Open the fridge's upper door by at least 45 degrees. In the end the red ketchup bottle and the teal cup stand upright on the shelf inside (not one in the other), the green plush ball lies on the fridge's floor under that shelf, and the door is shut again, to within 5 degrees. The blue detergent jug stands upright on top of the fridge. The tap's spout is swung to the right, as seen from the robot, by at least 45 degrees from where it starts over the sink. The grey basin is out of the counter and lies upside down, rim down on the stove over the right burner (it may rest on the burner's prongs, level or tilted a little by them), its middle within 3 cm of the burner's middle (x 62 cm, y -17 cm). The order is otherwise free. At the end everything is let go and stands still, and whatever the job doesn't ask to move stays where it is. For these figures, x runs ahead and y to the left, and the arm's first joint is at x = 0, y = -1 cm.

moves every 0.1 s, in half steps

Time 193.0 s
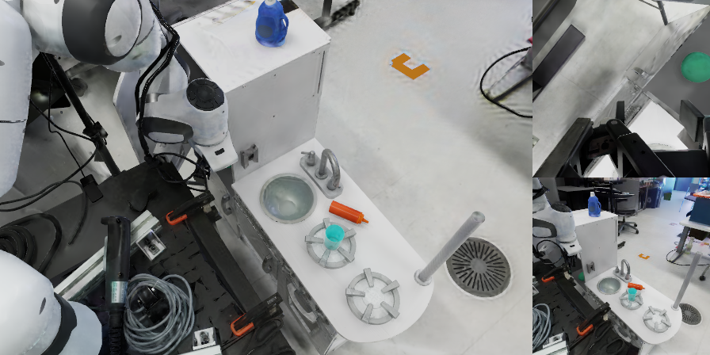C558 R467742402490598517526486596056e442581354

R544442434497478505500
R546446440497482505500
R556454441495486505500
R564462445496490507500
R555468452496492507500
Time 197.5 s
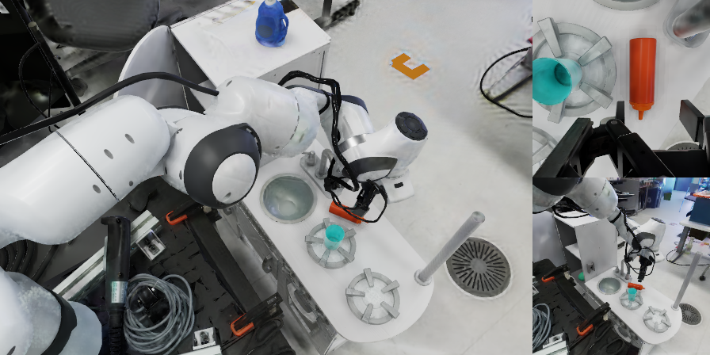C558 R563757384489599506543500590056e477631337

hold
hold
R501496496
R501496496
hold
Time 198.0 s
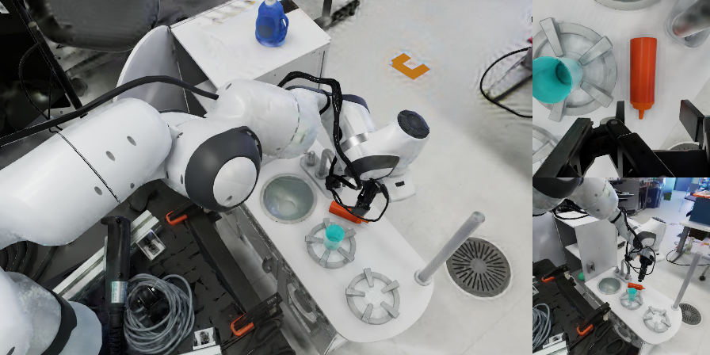C558 R564757384488599504543501590056e477632337

hold
hold
hold
hold
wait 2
R500530500503502497494
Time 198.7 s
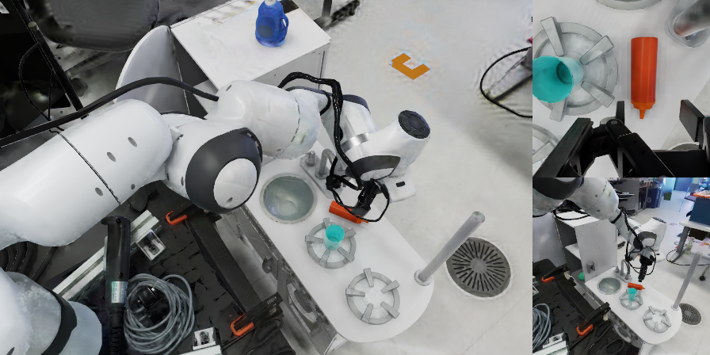C558 R564757384488599504543501590055e477633336

R499554498505504495494
R501566498506504492500
R505570503510504491500
R507564511514504490500
R511554516516506489500
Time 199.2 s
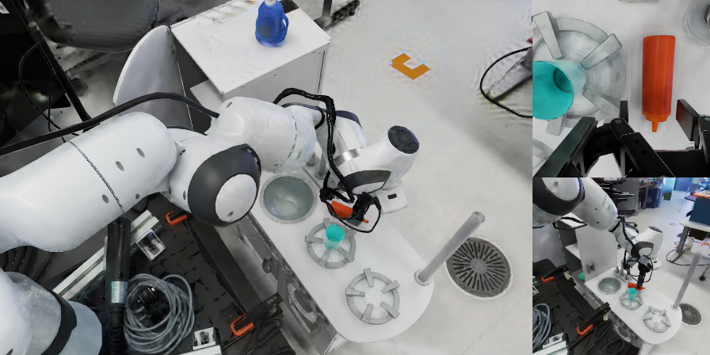C558 R562767381490599504544501590050e477640334

R513540517516504491500
R511532518516504491500
R512524520514504492500
R510522520514502492500
R509522518515500494500e505516482
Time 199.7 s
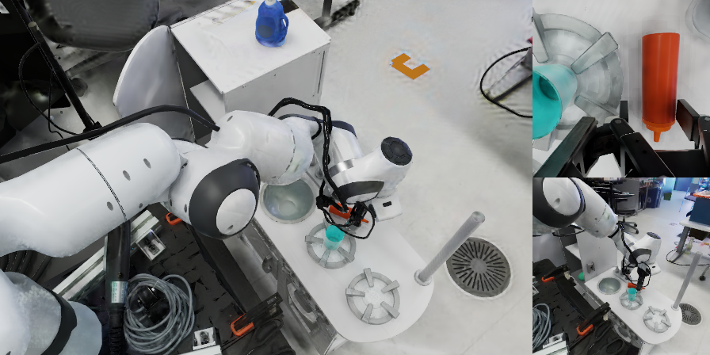C558 R562773382493599508545496589050e476645332

R509518516515500494500e508510483
R511518511513500494500
R512518507512500492500
R509514510511500493500
R507510511509498493500
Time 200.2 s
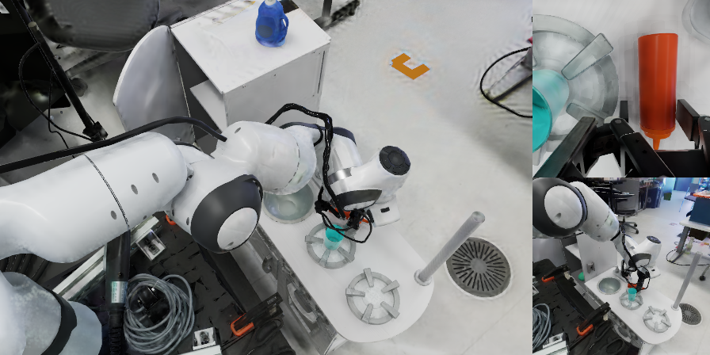C558 R562776383494599513547492588050e477647330

R507508509507496494500
R507504509505496495500
R508504508505496495500
R508504506505496495500
R505504505505496495500
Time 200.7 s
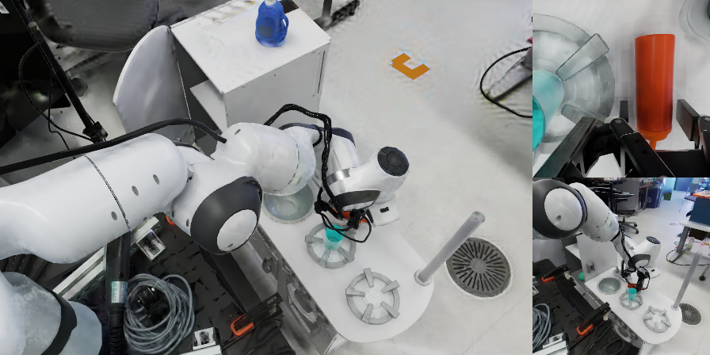C558 R563776384495599514546490588050e477647330

R502504501
hold
hold
hold
hold
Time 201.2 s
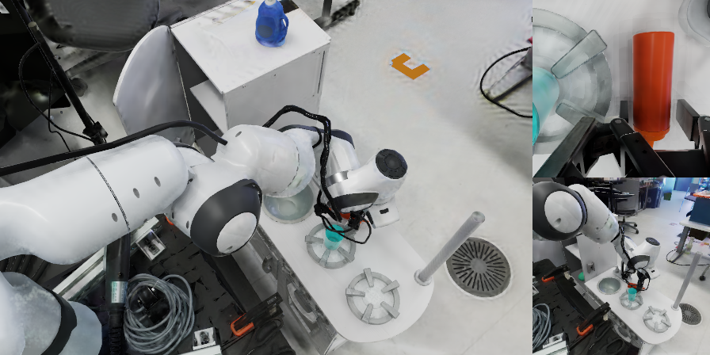C558 R564777384496599515544488589050e477648330

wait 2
R498496499
R498496501
R499494502
R499494502
R498494501499502502460
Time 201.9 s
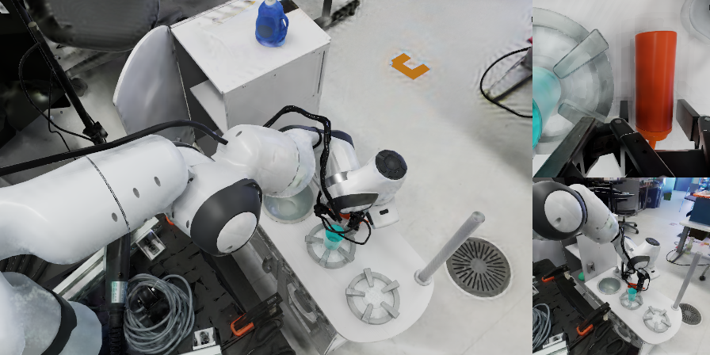C558 R563777384496599515545488589050e477647330

R498496501499502502460
R496498501499500502460
R496500501499500502464
R496500499499500502467
R496500499499500502468
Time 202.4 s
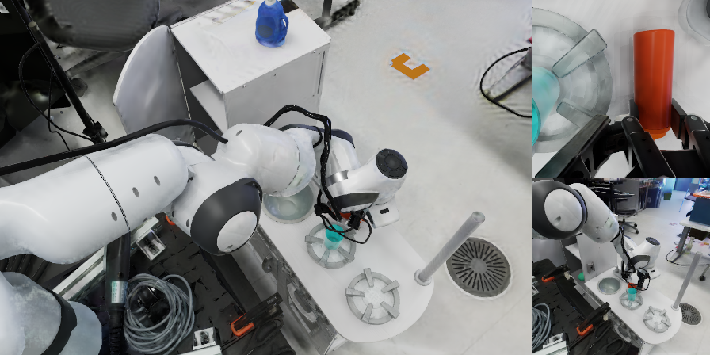C558 R564776384496599515545488589033e477647330

R496500499499502502468
hold
hold
hold
hold
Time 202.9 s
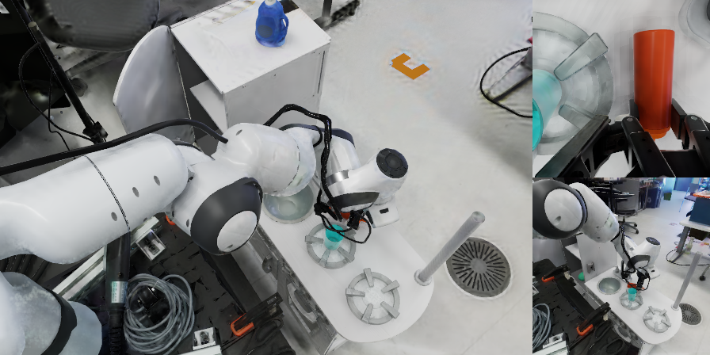C558 R563776384495599515545488589033e477647330

hold
hold
hold
hold
R505476495496504501490
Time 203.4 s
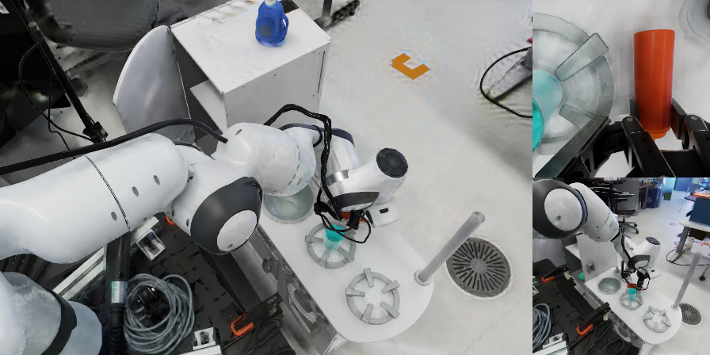C558 R563776384495599515546489588033e477647330

R507452488495510504490
R509450479493524504490
R509456471495536505490
R505472465497544505490
R502488460497546505490
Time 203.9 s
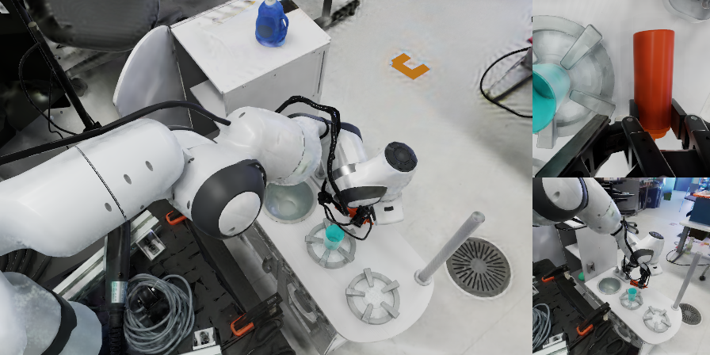C558 R566770380496599512561493579033e479639332

R504496462499546502490
R507498465498546501490
R510498470500546500490
R515498471501548498490e508478498
R517498472501548498490
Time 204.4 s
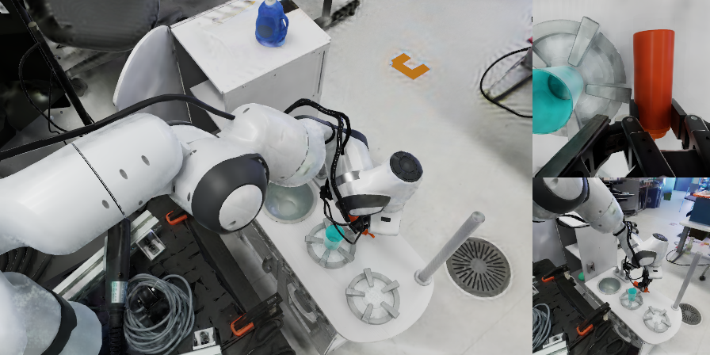C558 R567770372496599510581497558033e480636332

R517498472501548498490
R519498470504548499490
R523498469503550497490
R525498468503552497490
R525500468503552497490
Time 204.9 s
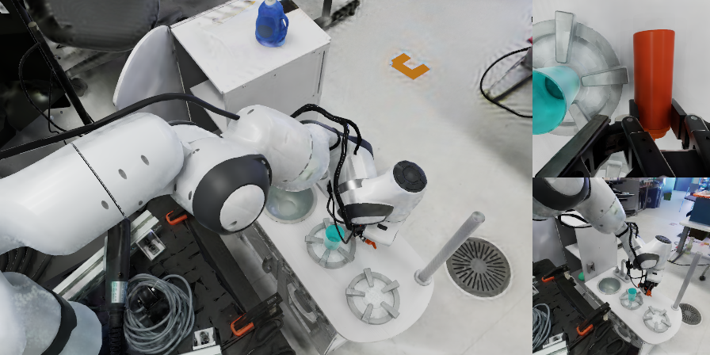C558 R570770366499600509595499530033e481635331

R525504468504552499490
R525508470504552499490
R524516473504548499490
R521522480504540499490
R517528485506532498490
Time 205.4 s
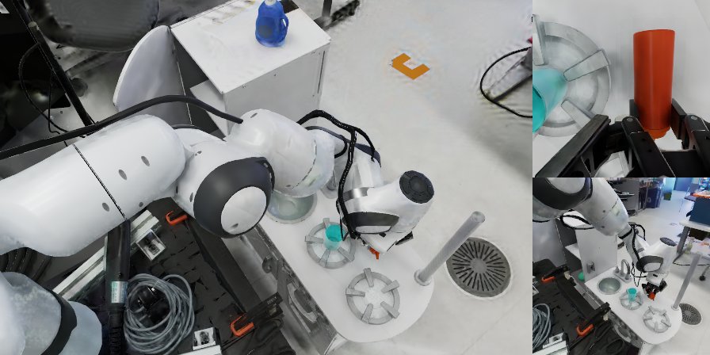C558 R573770359500600508600500501032e482635330

R515530494505524496490e509532473
R515532502505516496490e508538469
R517532508507508496490
R520532511507504494490
R520532511507500494490
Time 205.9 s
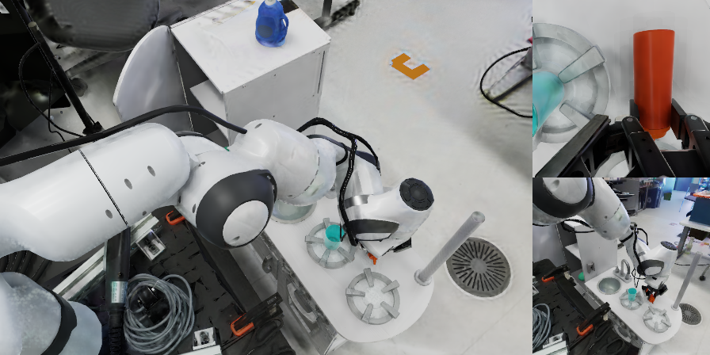C558 R573773357499600508600502492032e482637328

R518526514507500494490
R516522514507500494490
R516516512505500495490
R516514512505498495490
R515512510505498495490
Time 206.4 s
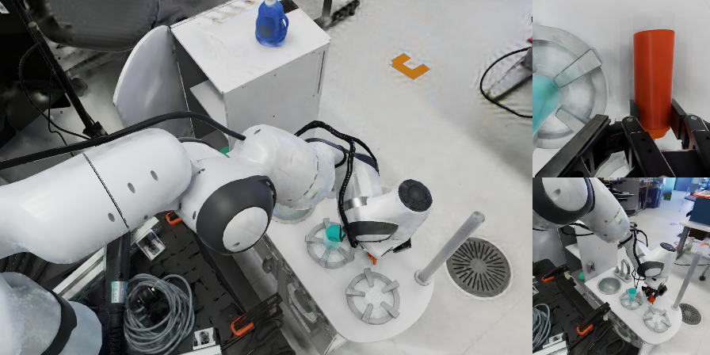C558 R573774358499600508600501492032e482640327

R515512508505498495490
R515512508505500495490
R514506506505500495490
R512502507
R506500507
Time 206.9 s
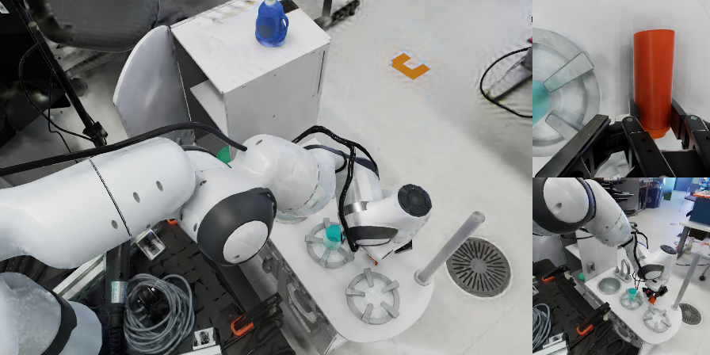C558 R575776358501599510600500492032e482643325

R504498505
hold
hold
hold
hold
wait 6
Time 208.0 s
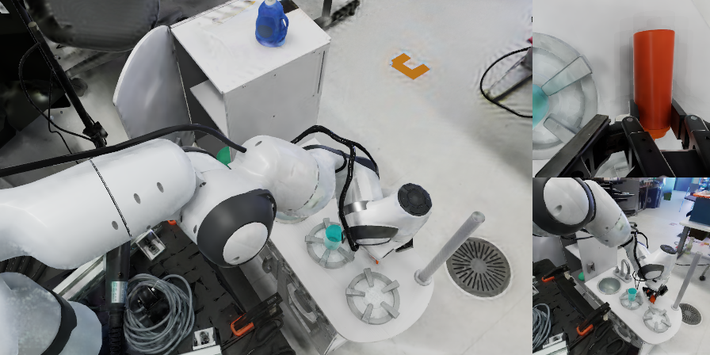C558 R576776359502599511600499492032e482643324

R498500499498500501518
R498500499498500501518
R498500499498500501518
R498498499498500501510
hold
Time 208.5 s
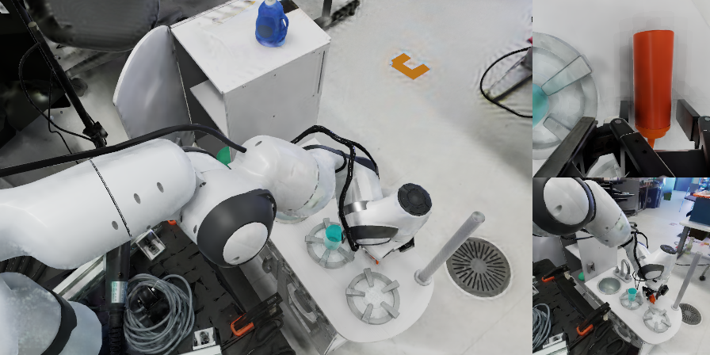C558 R576776359502599511600499492050e482643324

hold
hold
hold
hold
hold
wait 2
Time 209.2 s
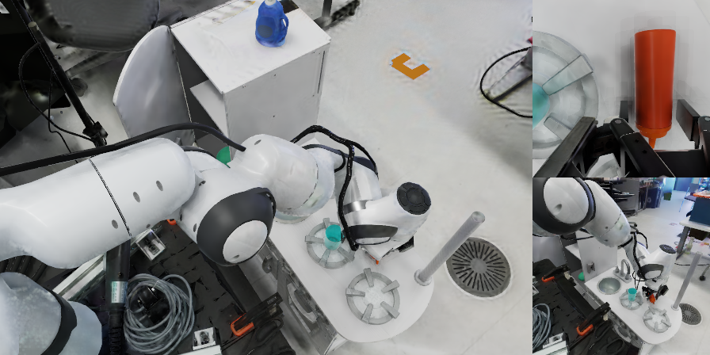C558 R575776359502599510600499492050e482643324

R500498506516500500500
R501500512531498500500
R502498516546498500500
R506492515554498500500
R510488514557500497500
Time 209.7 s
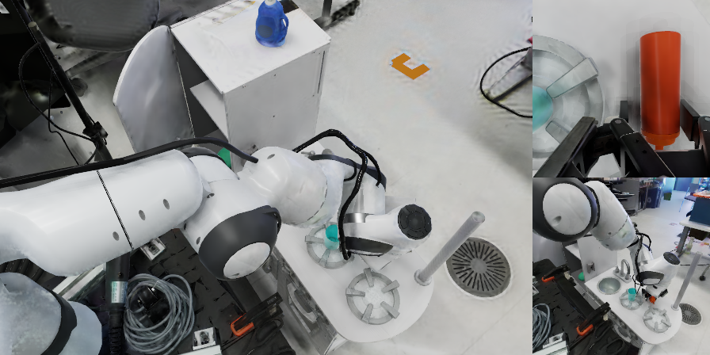C558 R574778361501596527600501493050e485643320

R511484516559500494500
R512484520558500492500
R514486519558502492500
R516486512543502492500
R516488506529502492500
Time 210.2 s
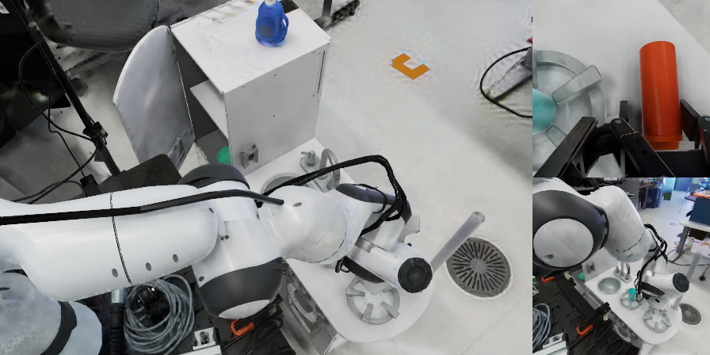C558 R574777363502585553600502493050e489643310

R514492505517502495500
R512492507514502496500
R512492505512502497500
R513494501509502495500
R514494496507500496500
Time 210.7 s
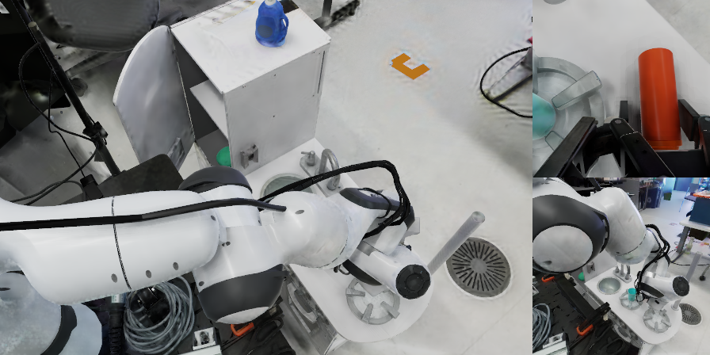C558 R574776364503582557600501493050e489643309

R511496495506500498500
R507498496
R506500500
R505502503
R502502506
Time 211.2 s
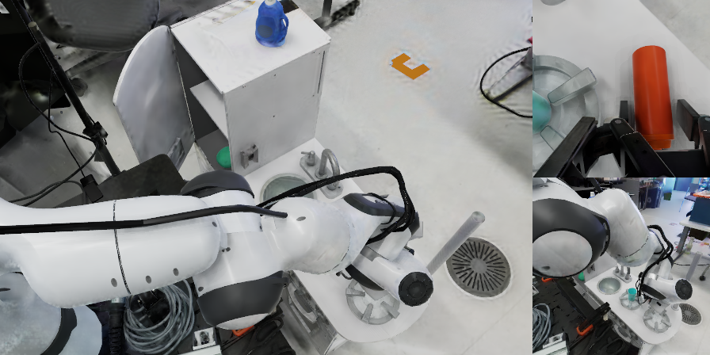C558 R576776363504581559600500493050e489644307

R501502504
hold
hold
hold
hold
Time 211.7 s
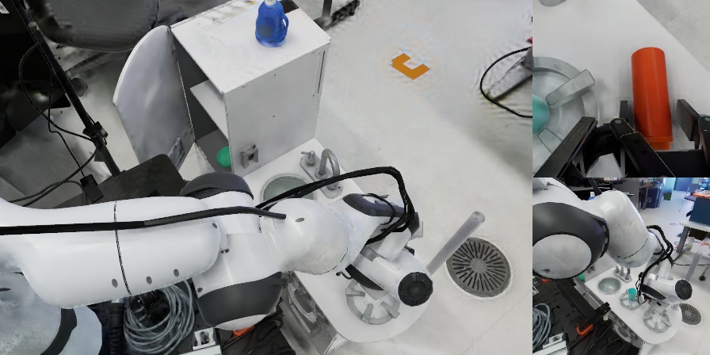C558 R576776363504580559600500493050e489644307

hold
R498502499498500501460
R498502499498500501460
R499502498498500501460
R499502496498500501464
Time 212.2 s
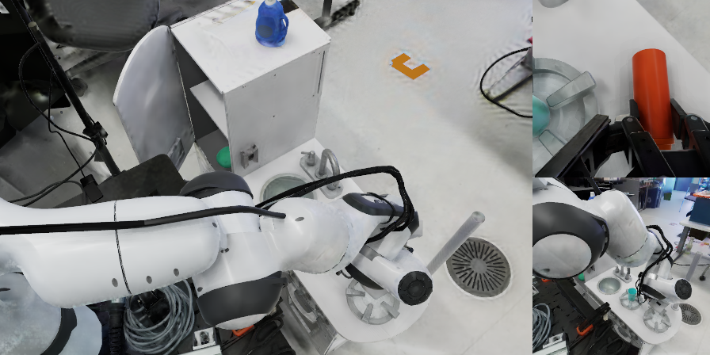C558 R576776364504580559600500493032e489644308

R499502496498500501468
R499502496498500501468
R499502496498500501468
R499502496
R499502496
R499502496
R499502496
R499502496
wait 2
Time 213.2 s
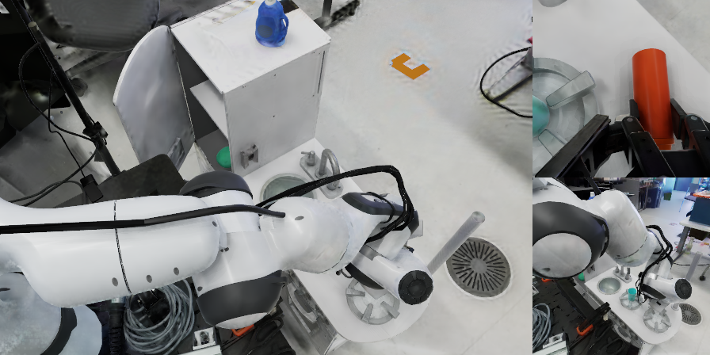C558 R576776364504581559600500493032e489643308

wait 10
R496456499499500498490
R493412498
R478368494496492495490
R463330494498484492490
R462354496500486494490
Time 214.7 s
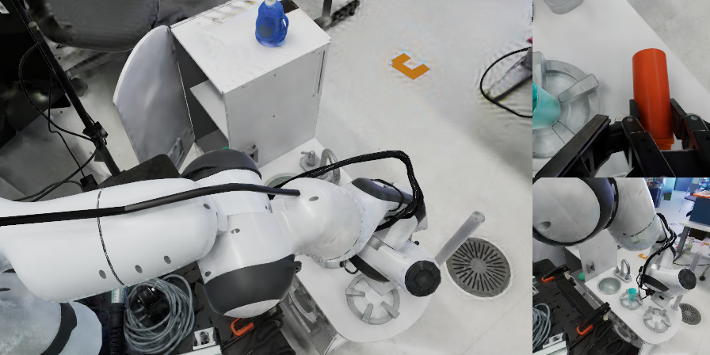C558 R576764362504583556600498496032e492629308

R433354491498480494490
R409356486496474493490
R391350480493466491490
R410376489498474492490
R405370487495470491490
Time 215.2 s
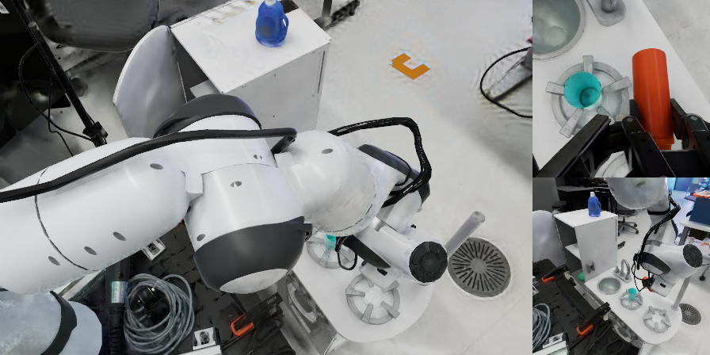C558 R565745358498585553599496511032e492602307

R395368481493464489490
R382360476488458487490
R406384484491466488490
R400382484488464487490
R393380482486458485490
